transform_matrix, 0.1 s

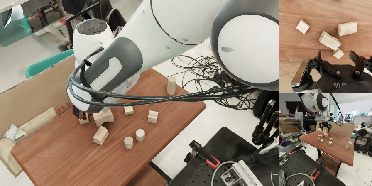R 646 68 63, 15 4 -99, -20 98 1, 86. Camera 161 310 736, 49 -45 -75, -68 -73 0
matrix: -0.970 -0.197 0.145 0.646 -0.193 0.980 0.044 0.068 -0.151 0.015 -0.988 0.063; gripper: 0.086

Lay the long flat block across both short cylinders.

matrix: -0.981 0.045 0.187 0.632 0.045 0.999 -0.003 0.063 -0.187 0.005 -0.982 0.067
